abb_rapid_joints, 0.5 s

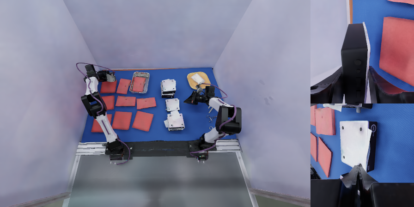R joints -8 92 48 -11 -51 17, 338 -214 92, 47 71 -52, 9 -62 -78, 0. L joints 20 130 114 -33 35 106, 591 448 141, 70 -34 -62, -67 0 -75, 32. Camera -140 45 955, 47 -1 -88, -4 -100 0
T_ROB_R: MoveAbsJ [-8.1,92.0,48.3,-11.1,-50.6,17.3], vmax, fine, tool0;
T_ROB_R: g_MoveTo 0.0;
T_ROB_L: MoveAbsJ [20.2,130.2,114.4,-32.7,34.5,105.8], vmax, fine, tool0;
T_ROB_L: g_MoveTo 31.9;

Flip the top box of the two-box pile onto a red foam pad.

T_ROB_R: MoveAbsJ [-7.3,92.5,46.0,-8.4,-46.6,22.2], vmax, fine, tool0;
T_ROB_L: MoveAbsJ [20.9,132.7,112.3,-29.9,33.8,105.8], vmax, fine, tool0;
T_ROB_L: g_MoveTo 16.1;
